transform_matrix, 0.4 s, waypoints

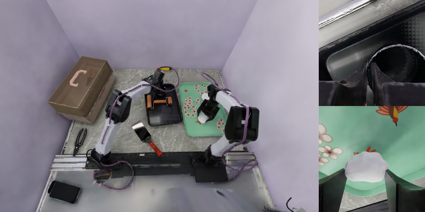R 265 -310 52, 4 -4 -100, -63 -78 1, 59. L 506 -5 42, 64 -18 -74, -27 -96 0, 5. Camera -119 8 862, 50 -3 -86, -2 -100 2
right matrix: 0.776 -0.630 0.042 0.265 -0.628 -0.777 -0.042 -0.310 0.059 0.006 -0.998 0.052; gripper: 0.059
left matrix: 0.717 -0.272 0.642 0.506 -0.201 -0.962 -0.182 -0.005 0.667 0.002 -0.745 0.042; gripper: 0.005

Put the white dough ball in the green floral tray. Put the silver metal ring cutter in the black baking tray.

right matrix: 0.780 -0.624 0.038 0.265 -0.623 -0.781 -0.040 -0.312 0.054 0.007 -0.998 0.016; gripper: 0.078
left matrix: 0.715 -0.239 0.657 0.509 -0.171 -0.971 -0.166 0.002 0.678 0.006 -0.735 0.030; gripper: 0.030
